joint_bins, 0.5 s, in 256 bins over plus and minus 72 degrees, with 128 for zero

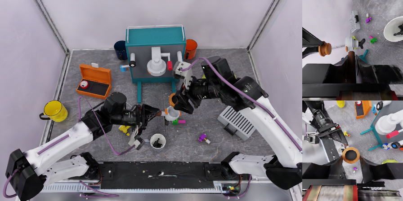R joints 37 71 88 -59 -25 -17, 196 -71 317, 27 75 -61, 93 -37 -5, 58. L joints -44 58 42 -13 38 106, 184 13 230, 4 -92 -38, -9 38 -92, 22. Camera -162 11 952, 49 3 -87, 1 -100 -2

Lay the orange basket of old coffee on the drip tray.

128 128 128 128 128 128 53 128 128 128 128 128 128 0
